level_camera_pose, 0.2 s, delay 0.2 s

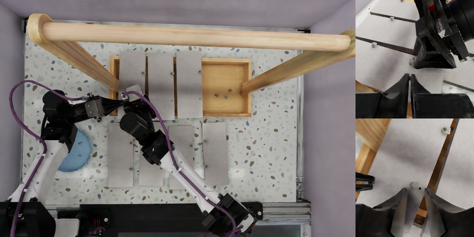R -93 812 65, -26 61 75, 94 -2 34, 26. L -156 778 59, 94 19 29, 30 -3 -95, 5. Camera 900, 5 100 1, 100 -5 0
R477703266474561575594498534026 L461695265594519529530497405005

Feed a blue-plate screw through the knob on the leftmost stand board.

R476697268439548563572499570026 L461695265594519529530497405000
